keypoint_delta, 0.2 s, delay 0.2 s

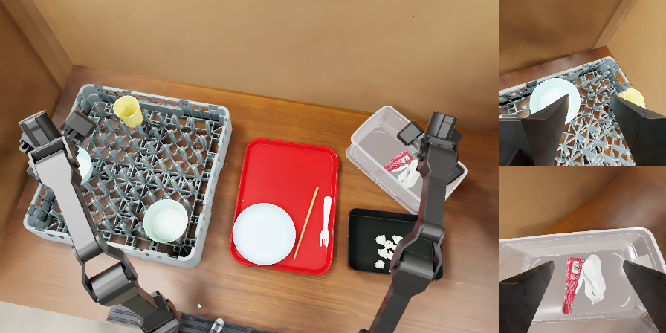R 511 1000 468, 42 80 42, 63 8 -77, 86. L -470 880 440, -38 71 60, 61 -30 74, 50. Camera 1158, 0 92 39, 100 0 0

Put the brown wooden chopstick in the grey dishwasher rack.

R500500500497499503503500497 L625539568566526483541520507
